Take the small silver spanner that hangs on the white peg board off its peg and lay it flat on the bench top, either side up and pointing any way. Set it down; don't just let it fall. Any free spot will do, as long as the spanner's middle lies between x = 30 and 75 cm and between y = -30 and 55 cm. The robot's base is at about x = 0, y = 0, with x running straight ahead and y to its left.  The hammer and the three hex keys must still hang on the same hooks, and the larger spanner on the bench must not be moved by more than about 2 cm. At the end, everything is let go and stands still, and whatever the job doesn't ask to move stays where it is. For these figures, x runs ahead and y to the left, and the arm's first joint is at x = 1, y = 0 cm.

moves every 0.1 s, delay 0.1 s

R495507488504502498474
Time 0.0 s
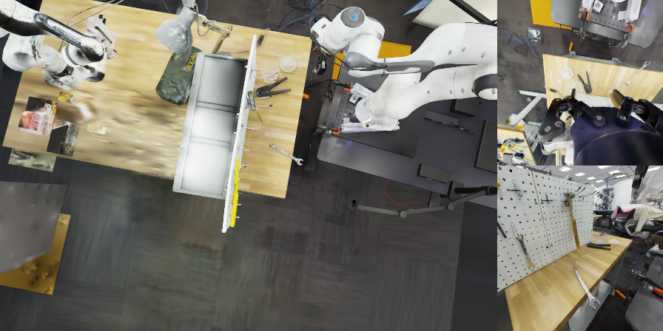C584 R573793392490599506497506400087e694707353

R489513476509503497474
R484519466513505495475
R486516473511504496486
R485517473511504497495
R484517473511504499500
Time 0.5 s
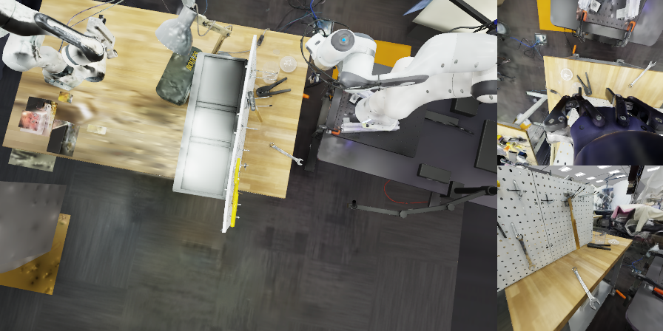C584 R570797383494599516494515401061e690706351

R482519468513504499500
R485515475510503500500
R485516473509503501500
R483516472509503502500
R481517466511503503500
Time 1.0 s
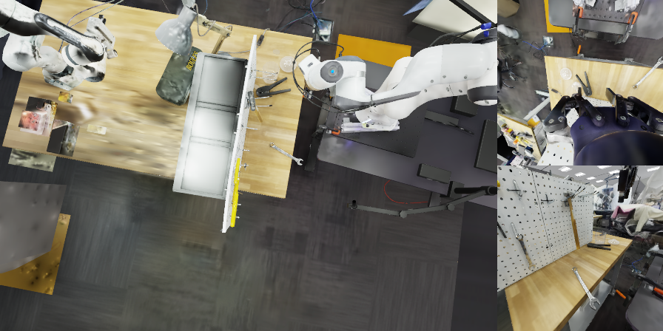C584 R566804372496596528491527404061e683704349

R484513473509503502500
R482513471508502504500
R479513470507502505500
R476515465508502507500
R481511473506502505500
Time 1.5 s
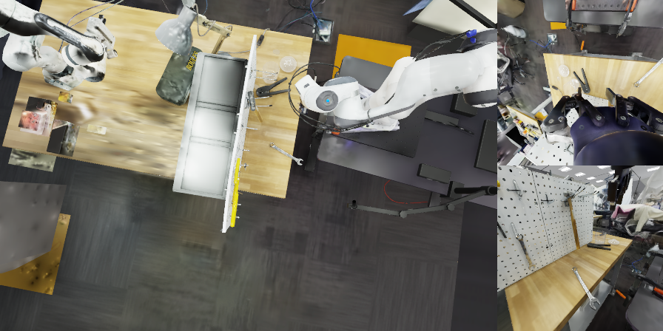C584 R561810360492592538487537408061e677703347

R479513472506502506500
R477513472506501508500
R474516467506501510500
R479512473504501508500
R478513472503500509500
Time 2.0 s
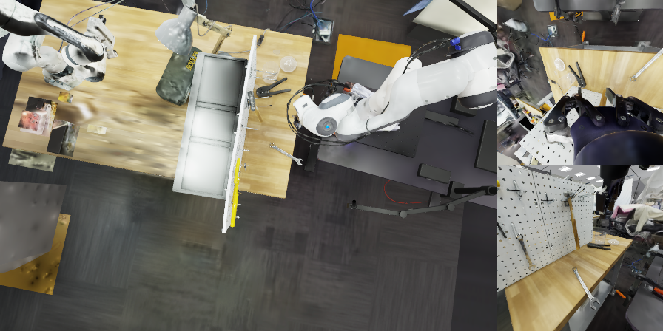C584 R556816348483588545483542411061e669702345

R475513470503500512500
R473516465504499514500
R479513472503500511500
R478514470501499512500
R474514468501498514500
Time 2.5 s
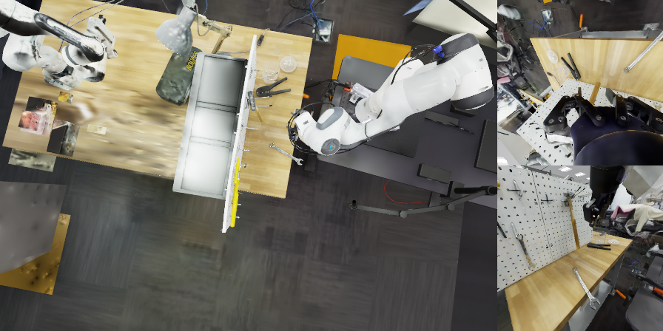C584 R551822336470582549478544413061e660701343

R472515465501498515500
R472518460499497517500
R471519459498497518500
R474515466498498516500
R472516464497498517500
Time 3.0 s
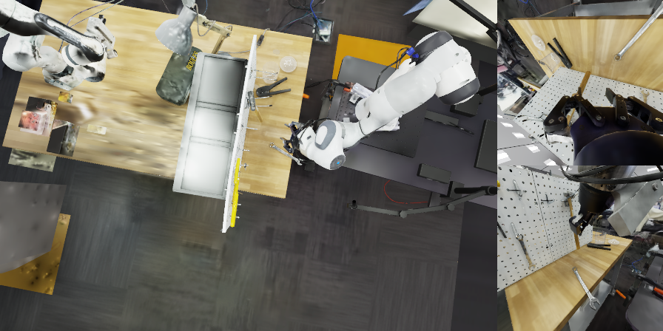C584 R544828324450572548475541412061e646702347

R470517463497497519500
R475515468497497515500
R476518466496496516500
R474518465497495519500
R471517463497494523500
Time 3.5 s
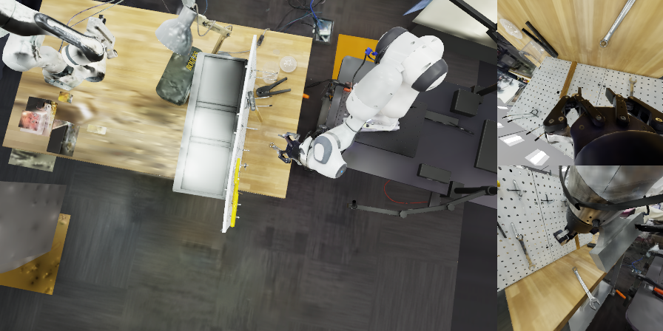C584 R536833313432560542472532409061e624707355

R471519461496493524500
R471520461495493524500
R470520463495492524500
R470519465495492524500
R470518466495492524500
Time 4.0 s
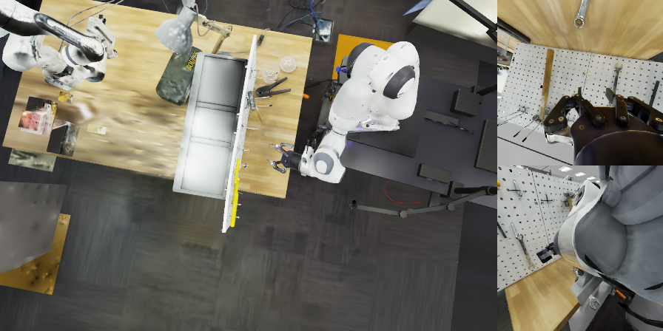C584 R527838300413538530475518405061e607719351

R478513475497495517500
R480512477497495516500
R480508479497495515500
R480505480497494516500
R484504485498496512500
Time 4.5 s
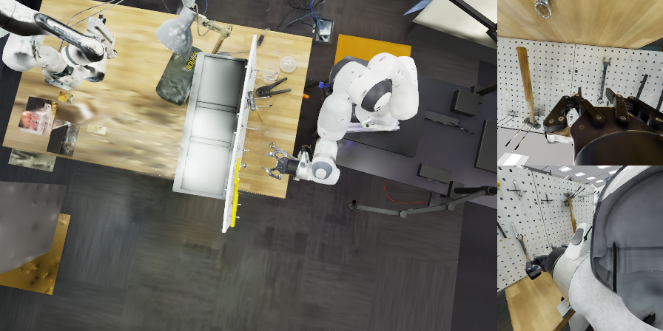C584 R521843291404519520481508402061e596731344

R487504487498497510500e484525494
R488502488498497510500e485524497
R488502489498497509500
R488504491498498509500
R488504492498498508500
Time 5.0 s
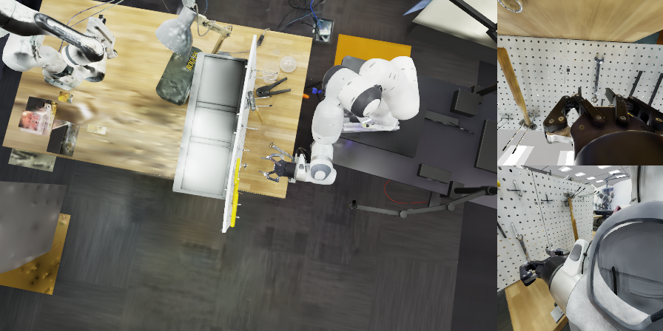C584 R517845287402509515485504401061e592739342

R489503490498497509500e488523498
R490502490498497508500e489522498
R492501492499498506500
R494501496499500504500
R494499498499501503500
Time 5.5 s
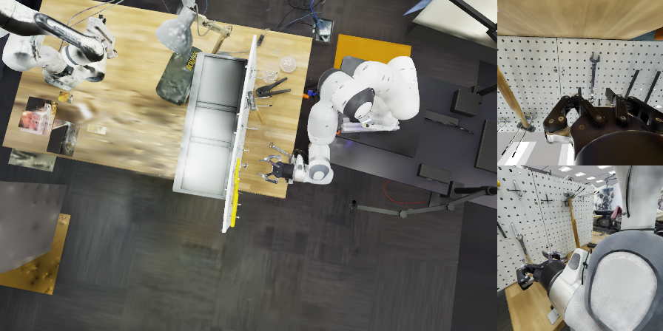C584 R515847284401502511489501401061e588744341

R495497499
R496497498
R496497498
R497498498
R498500498
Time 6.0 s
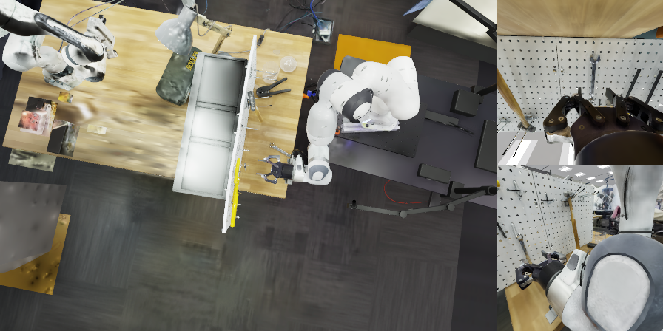C584 R514846284401501512488500401061e588745341

hold
hold
hold
hold
hold
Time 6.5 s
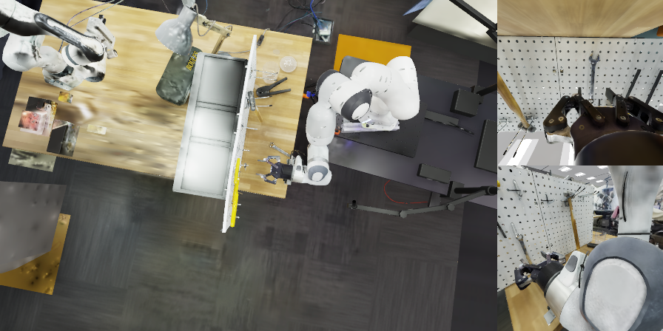C584 R514846284401500512488500401061e587746341

hold
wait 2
R489500501501499500470
R480500500501499500470
R473501500500499500472
R477504498500499499482
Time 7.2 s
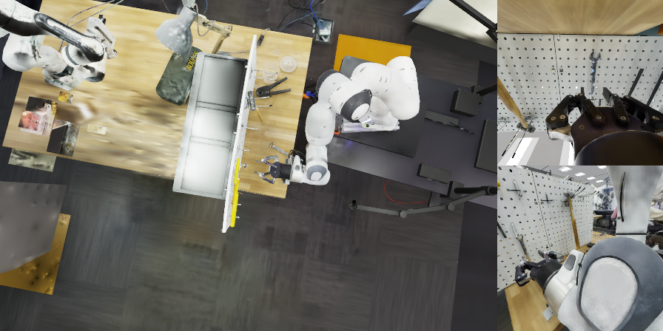C584 R511845284401498512488500401045e587747341

R479506498500499497491
R483508498501499497500
R484507498501499497500
R485507498501499497500
R486507498501499496500
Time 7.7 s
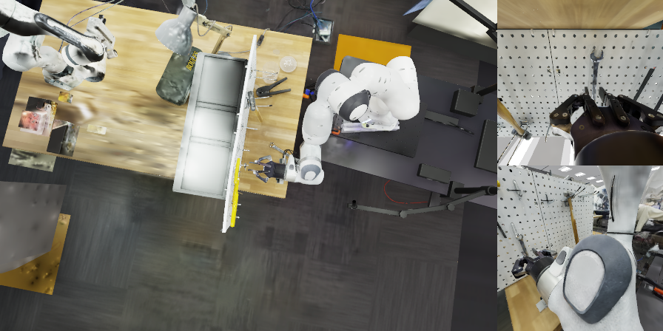C584 R505845285401497512488498401031e587748341

R487507498502499496500
R487506498502499496500
R488506499502499496500
R491506499502499496500
R493507499502499497500
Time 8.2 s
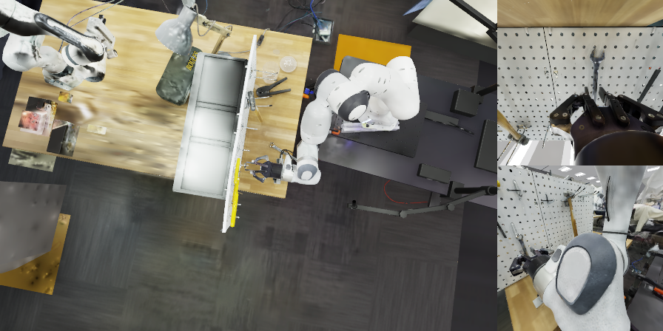C584 R501845285401497513487498401031e586748342

R495507498502499497500
R496507498502499496500
R497507498502499496500
R497506498502499496500
R497504499502499497500
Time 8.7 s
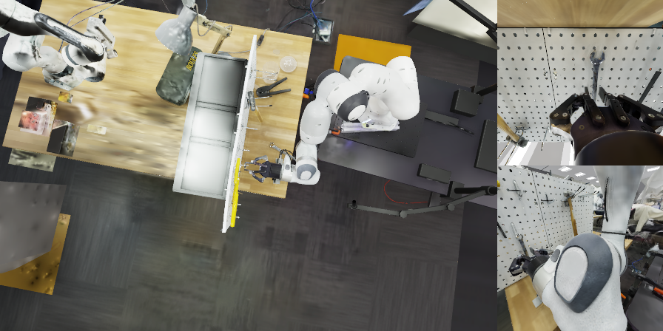C584 R500846285401498512488499401031e586749342

R498503501
R498502501
R500501501
hold
hold
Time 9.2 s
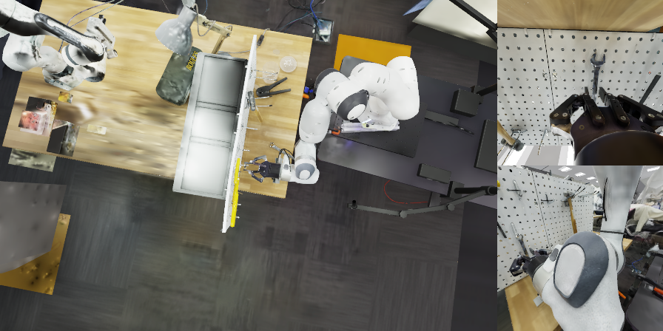C584 R499847285401500511489501401031e586749343

hold
hold
hold
R500500501500500500468
R500499501500500500468
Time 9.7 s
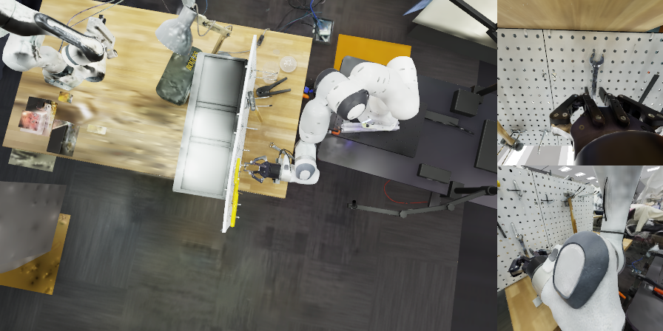C584 R499847284401500511489500401030e586749343

R500499501500500500470
R501499501500500500480
R501499500500500500488
R501499500500500500489
R505494501499500494489
R508489503498500488490
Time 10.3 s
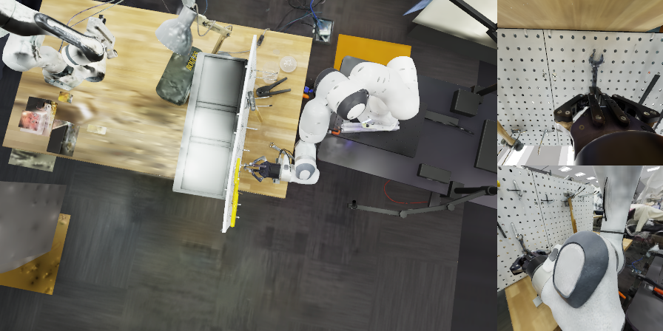C584 R499847284401500511489500401011e586748344

R513487503498500483490
R518485504498500480490
R519484505499500486490
R519484505500500493490
R520487505
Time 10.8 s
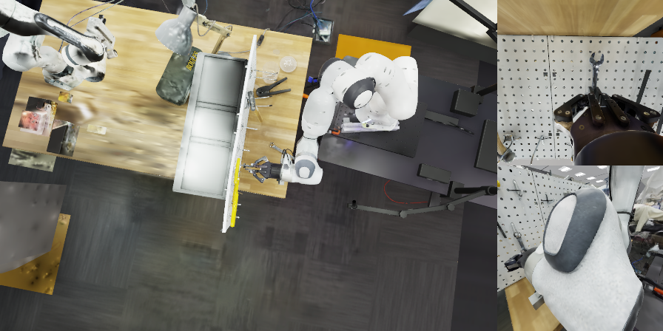C584 R502844283402519511489499401011e589741350

R521489504
R525487504500501498490
R528482504500502498490
R537479504500502498490
R544478503500502498490e522470500
